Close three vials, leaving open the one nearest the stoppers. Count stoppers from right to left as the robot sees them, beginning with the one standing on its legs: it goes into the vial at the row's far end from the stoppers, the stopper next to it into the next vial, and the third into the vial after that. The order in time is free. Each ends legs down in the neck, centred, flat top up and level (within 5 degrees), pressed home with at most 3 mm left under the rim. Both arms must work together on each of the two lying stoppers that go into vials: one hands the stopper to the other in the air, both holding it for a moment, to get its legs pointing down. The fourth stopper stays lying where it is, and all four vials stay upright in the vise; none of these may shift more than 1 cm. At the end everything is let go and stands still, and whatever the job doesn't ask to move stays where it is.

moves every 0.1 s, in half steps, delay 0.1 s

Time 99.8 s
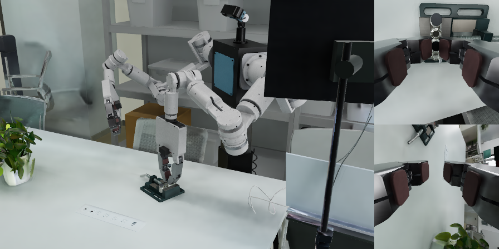C520 R414673703520550416477419446038e457655826 L482706636497600505438495578021e537616571

L499506502
L501506503
L500500500
L500500500
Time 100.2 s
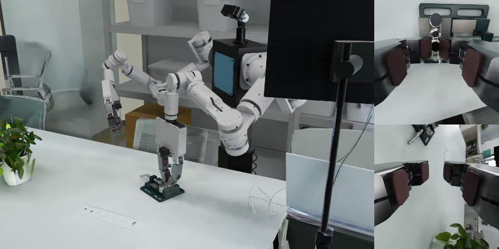C520 R414673703520550416477419446038e457655826 L482707636497600505438495578021e537617571

L499500502
L502500501
L502500501500500500513
L499500502500500500513
hold
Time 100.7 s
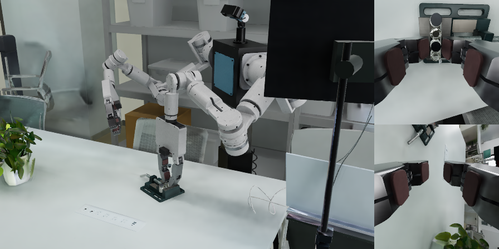C520 R414673703520550416477419446038e457655826 L482707636497600504438495578034e537617571

hold
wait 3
L500500500500500500508
L500500500500500500508
hold
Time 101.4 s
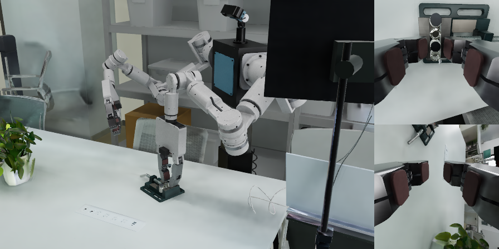C520 R414673703520550416477419446038e457655826 L482707637497600504438495578042e537616571

hold
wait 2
L501496498
L500492500
L500484500498500499500e487520519
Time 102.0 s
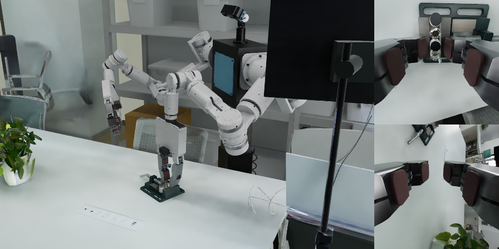C520 R414673703520550416477419446038e457655826 L482706637497600505438495579042e537617572

L502478501495500496500e476528530
L502484507496500494500
L500488506495500496500
L499494502498500499487e489520519
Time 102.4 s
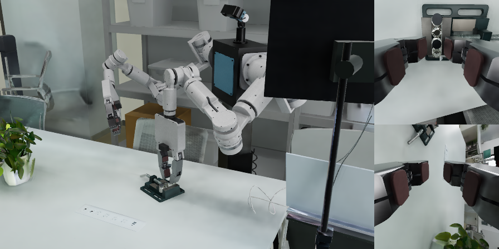C520 R414673703520550416477419446038e457655826 L482702637500600501438500578042e533620576

L500498500500500500487e498526512
L500502504
hold
hold
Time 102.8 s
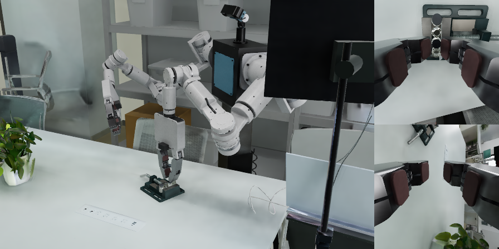C520 R414673703520550416477419446038e457655826 L482702637500600500438500578028e532622578

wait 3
L500498500500500500492
L500500500500500500492
hold
hold
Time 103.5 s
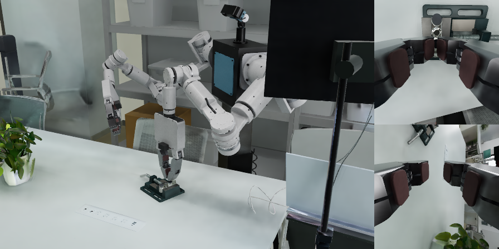C520 R414673703520550416477419446038e457655826 L482702636500600500438500578019e532623579

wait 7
L498502499
L498504499e499542521
Le499554527
L502506507
L500506504
L500504500e501526515
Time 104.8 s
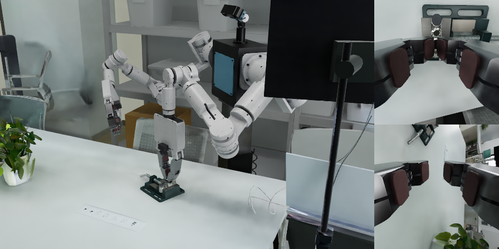C520 R414673703520550416477419446038e457655826 L482703636501600500438500578019e532629583

L501504498e499532519
L500506504
L501504503
L500504500
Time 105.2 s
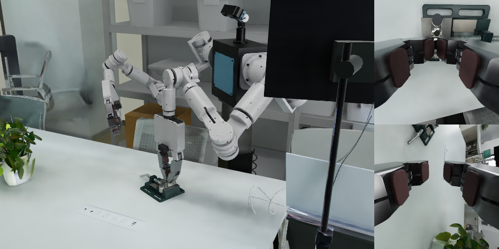C520 R414673703520550416477419446038e457655826 L482704636501600500438500578019e532633585

L500504500e501522515
L500504500e500526517
L500504504
hold
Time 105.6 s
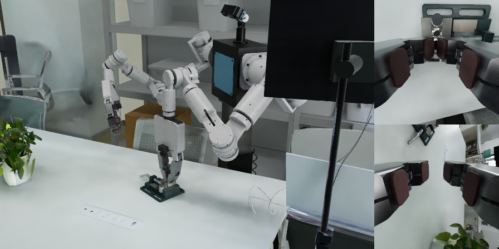C520 R414673703520550416477419446038e457655826 L482705636501600500438500578019e532636587

L500502500
hold
L500502500e500518513
L500504500e501520515
L500504504
hold
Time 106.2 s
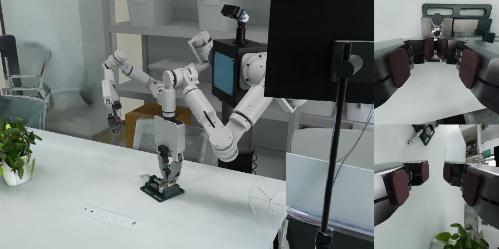C520 R414673703520550416477419446038e457655826 L482705636501600500438500578019e532638588

L501502498
hold
L500502500
L500504500e500514511
Le502516511
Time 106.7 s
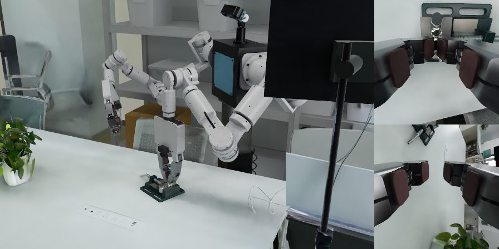C520 R414673703520550416477419446038e457655826 L482706636500600500438500578019e532639589

hold
L500502500
hold
L500504500
L501504498
L500500500
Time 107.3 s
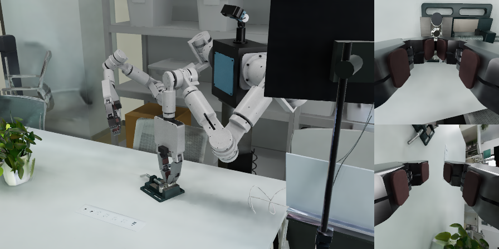C520 R414673703520550416477419446038e457655826 L482706636500600500438500578019e532640590

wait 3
L500498500500500500507
L501494498500500500507
L500484500500500500529
L500476500500500500526
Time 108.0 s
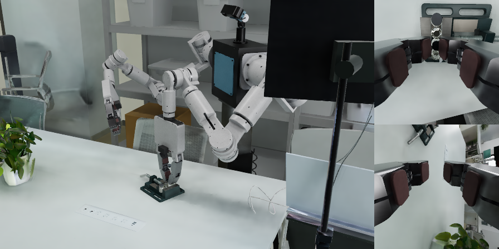C520 R414673703520550416477419446038e457655826 L483704636501600500438500579042e531639590

L498470499500500500507
L498468499
L498476499
L497484501
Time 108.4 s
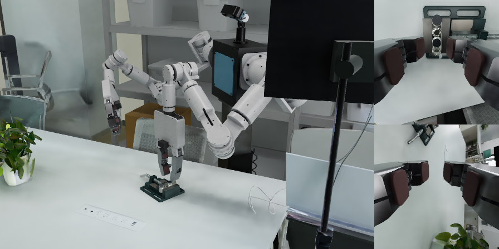C520 R414673703520550416477419446038e457655826 L482698636501600500438500579052e530637590

L498492499
hold
hold
hold
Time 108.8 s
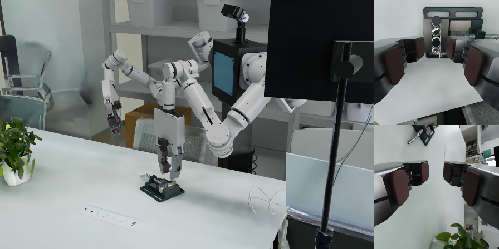C520 R414673703520550416477419446038e457655826 L482697637500600501438500579052e528636592

L496500516
L495500530
L489498558500502500500
L485496582500504500500
L480496606499506502500
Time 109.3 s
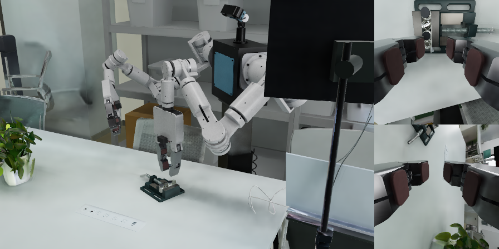C520 R414673703520550416477419446038e457655826 L481697646501600500439500579052e525635598

L477500620
L478510622500504500500e465510606
L478520622e473512607
L482532619
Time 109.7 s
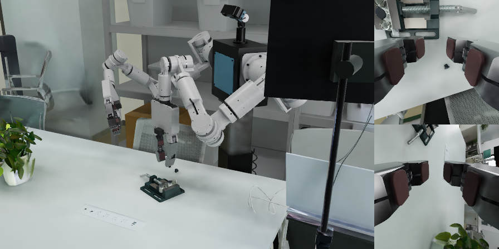C520 R414673703520550416477419446038e457655826 L475699674500600500441500581052e516635619

L481540610
L486536589
L491530571
L492522544e502512541
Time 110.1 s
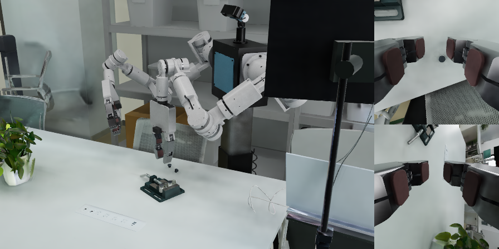C520 R414673703520550416477419446038e457655826 L471707693500600500441500581052e513635633

L498514523e506514525
L501508513
hold
hold
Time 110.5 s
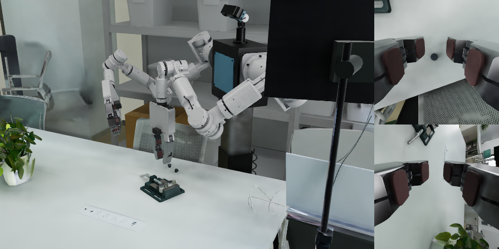C520 R414673703520550416477419446038e457655826 L471708697500600500441500581052e514636638

hold
L497506503500502500494
L495510509500502500494
L493516514500500500494
L491520518500500500494
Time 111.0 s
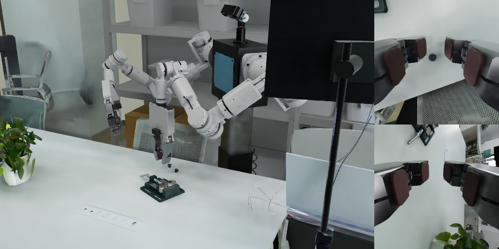C520 R414673703520550416477419446038e457655826 L470711698500600500441500581039e514636639

L493524514
L496526511
L500526506e511524510
L501528503e514528509
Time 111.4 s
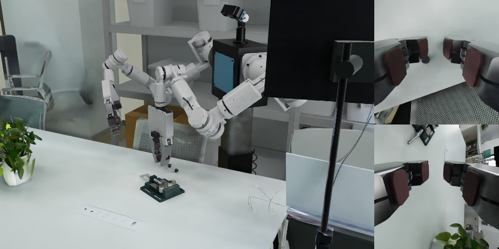C520 R414673703520550416477419446038e457655826 L469716701500600500442500581039e515638641

L507520505
L508508503
L505502504
L507498505
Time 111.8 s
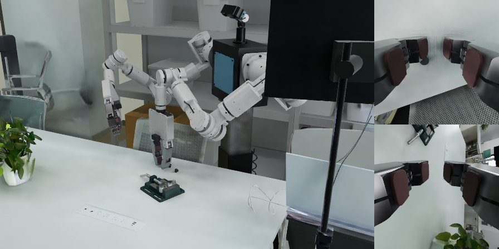C520 R414673703520550416477419446038e457655826 L470719702500600500442500581039e516641643

L507496505
L507496505e507512511
L507496505e507512511
L507496509
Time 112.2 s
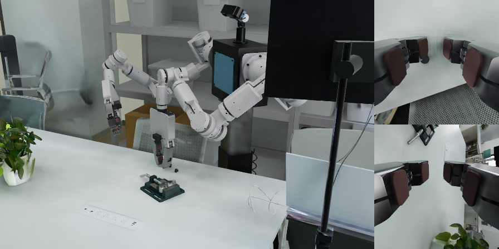C520 R414673703520550416477419446038e457655826 L471718702500600500441500581039e517642644

L506494507
L507494505
L505492504
L505490504
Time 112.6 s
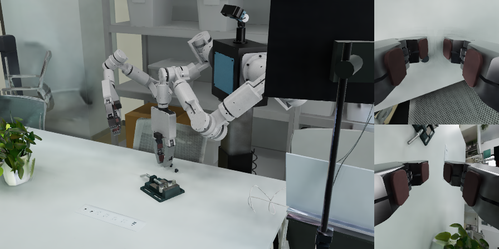C520 R414673703520550416477419446038e457655826 L472716703500600500442500581039e517642645

L506484502
L506480502
L518484504502502501507
L530492505502502501507
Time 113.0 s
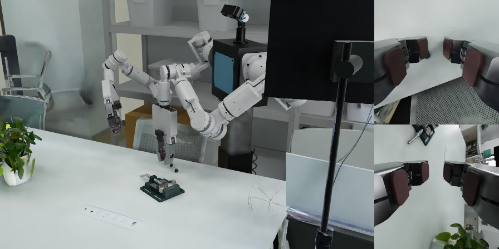C520 R414673703520550416477419446038e457655826 L475713705500600501442499582044e517643645

L539498504500500500507
L545500504500500500505
L537502505
L526502503
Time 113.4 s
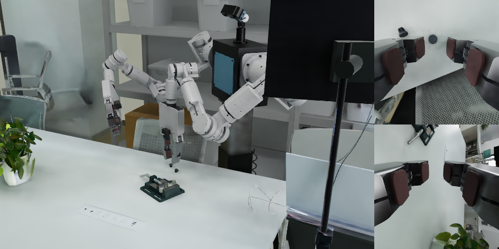C520 R414673703520550416477419446038e457655826 L483712705500600501442499582051e519646645

L513500500
hold
hold
hold
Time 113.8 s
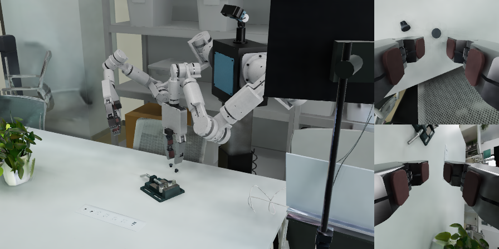C520 R414673703520550416477419446038e457655826 L485712705500600501442499582051e519647645

L490502498
L478502496
L462502492501498498490
L450502490499498497490
L451504488
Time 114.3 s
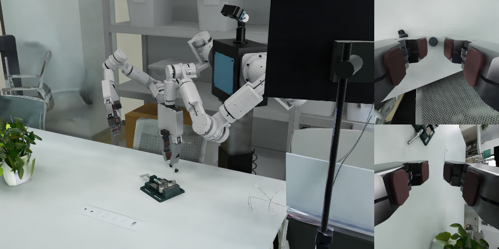C520 R414673703520550416477419446038e457655826 L477714703501600500442500581042e518644645

L453504489
L470514493
L486522497
L496522499
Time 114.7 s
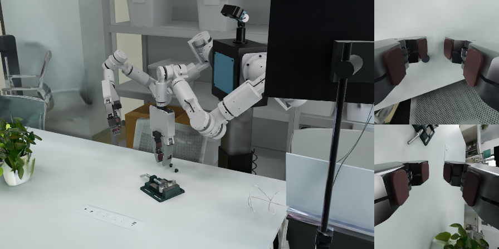C520 R414673703520550416477419446038e457655826 L471715703501600500441500581042e516641645

L502520501
L505512504
L509506505
L509500505
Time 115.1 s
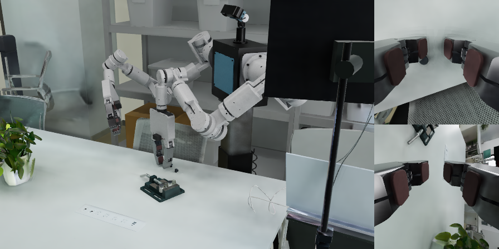C520 R414673703520550416477419446038e457655826 L472719703501600500442501581042e517643645

L509498505
L508496507
L508496507
L507494505
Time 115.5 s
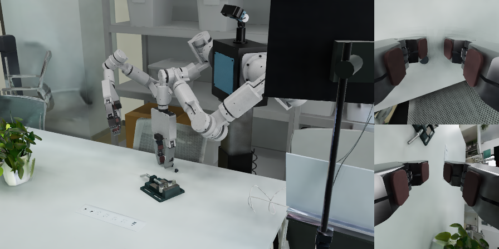C520 R414673703520550416477419446038e457655826 L473718704501600500442500581042e517643645

L507494505
L508494507
L508494507
L508494507
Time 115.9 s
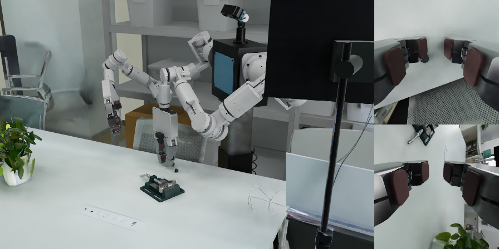C520 R414673703520550416477419446038e457655826 L474717705501600500441500581042e517643646

L508494507
L507492505
L507492505
L505486504
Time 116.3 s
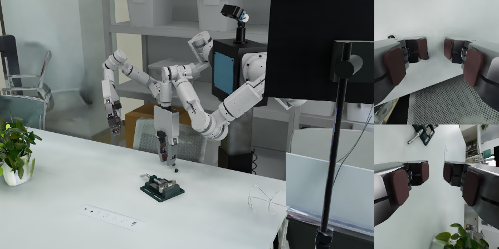C520 R414673703520550416477419446038e457655826 L476716706501600500441500581042e517643647

L505482504
L516486502500500500505
L527492501500500500505
L537498503500500500507
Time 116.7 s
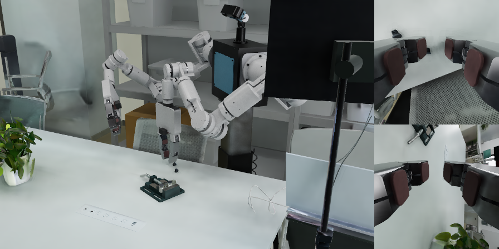C520 R414673703520550416477419446038e457655826 L480712707501600500441500581046e517643647

L544500501500500500505
L535502502
L525502503
L513500500
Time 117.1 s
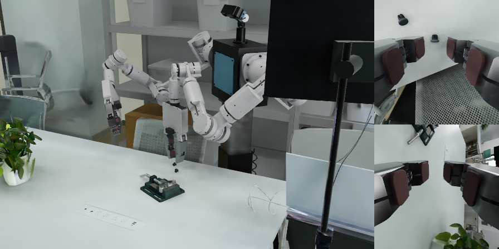C520 R414673703520550416477419446038e457655826 L487712708501600500441500581052e519646647

hold
hold
hold
L499502502500500500493
L499504502502500501493
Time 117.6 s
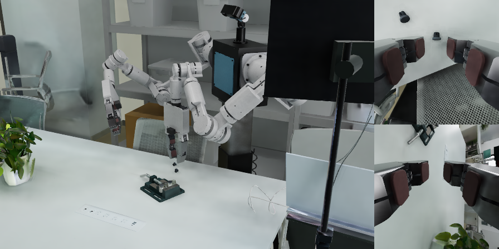C520 R414673703520550416477419446038e457655826 L488712708501600500442500581048e520647647

L502504501
L502506501
L500506500499498502500
L500504500
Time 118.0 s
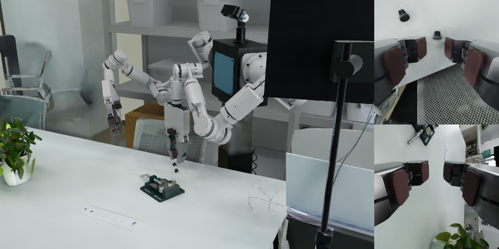C520 R414673703520550416477419446038e457655826 L488714708500600501441499581044e520648647

L501504503
L501504503500500500495
L502506501500500500495
L501506503
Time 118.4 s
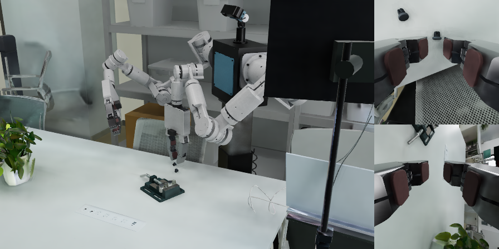C520 R414673703520550416477419446038e457655826 L488715708500600501440499580039e521649647

L501506503
L501504503
L502504501
hold
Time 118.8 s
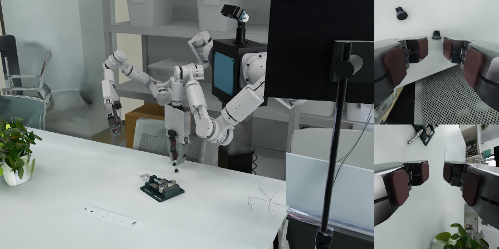C520 R414673703520550416477419446038e457655826 L488715708500600501440499580039e522650648

L499504502
L499506502
L500506500
L500504500
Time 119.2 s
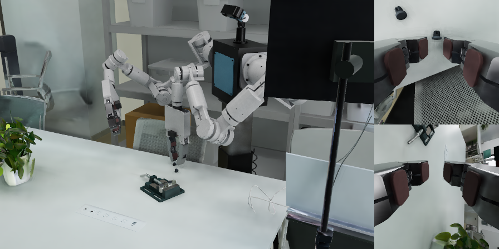C520 R414673703520550416477419446038e457655826 L489716708500600501440499580039e523651648

L500504500
hold
L502504501
L500504500
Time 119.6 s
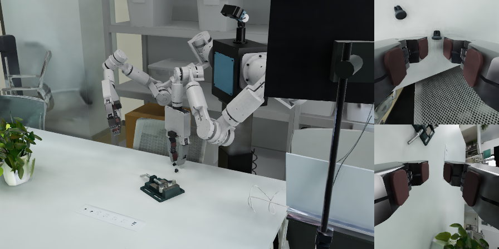C520 R414673703520550416477419446038e457655826 L489717708500600501440499580039e523652648

L500506500
L500504500
L499504502
L499504502
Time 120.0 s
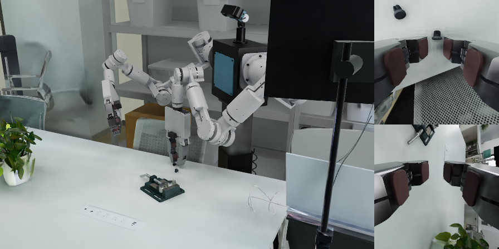C520 R414673703520550416477419446038e457655826 L489718708500600501440499580039e524653649

hold
L500504500
hold
L500502500
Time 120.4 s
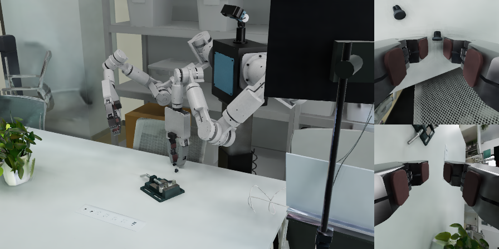C520 R414673703520550416477419446038e457655826 L489718708500600501440499580039e524653649

L500502500
L502504501
hold
L500502500
hold
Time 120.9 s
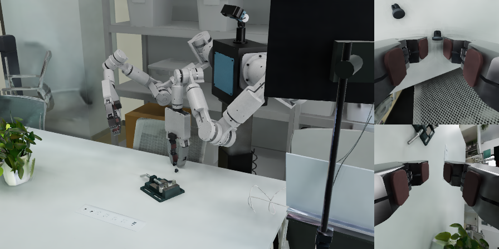C520 R414673703520550416477419446038e457655826 L489719708500600501441499580039e525654649

L500502500
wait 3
L500498500
L501496498
hold
L499500502
L497498503
L497498503
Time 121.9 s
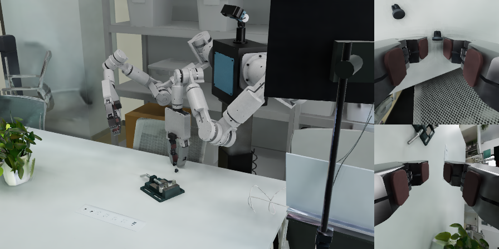C520 R414673703520550416477419446038e457655826 L489719708500600501441499580039e525654649

hold
hold
L500502500500500500491
L500502500500500500491
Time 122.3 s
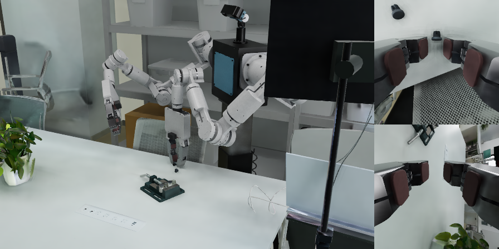C520 R414673703520550416477419446038e457655826 L488719708500600501440499580030e525654650

L500502500500500500495
hold
hold
L500502500
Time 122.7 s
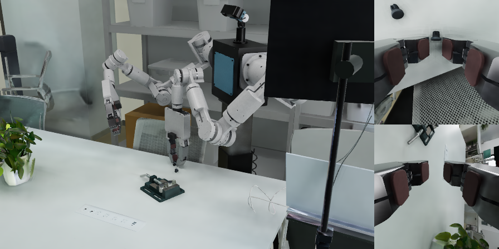C520 R414673703520550416477419446038e457655826 L488719708500600501441499580025e525654650

L500502500500500500495
L500502500
hold
hold
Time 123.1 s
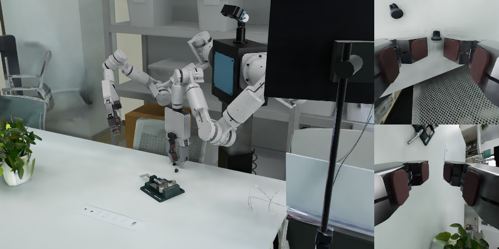C520 R414673703520550416477419446038e457655826 L488719709500600501441499580020e525654650

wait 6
L500500500
L500498500
L500494500
L500492500
L499490502
L499488502
L498492499
